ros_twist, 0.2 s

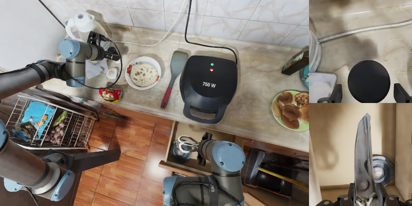R 302 -376 62, 0 7 -100, -100 6 0, 35. L 685 205 81, 49 -9 -87, -17 -99 0, 75. Camera 294 -250 814, 22 18 -96, 25 -96 -13

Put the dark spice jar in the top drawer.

right_twist: {linear: {x: 0.004, y: -0.026, z: -0.051}, angular: {x: 0.00, y: 0.00, z: -0.05}}
right_gripper: {position: 0.000}
left_twist: {linear: {x: 0.018, y: -0.003, z: -0.033}, angular: {x: 0.00, y: 0.00, z: 0.00}}
left_gripper: {position: 0.075}
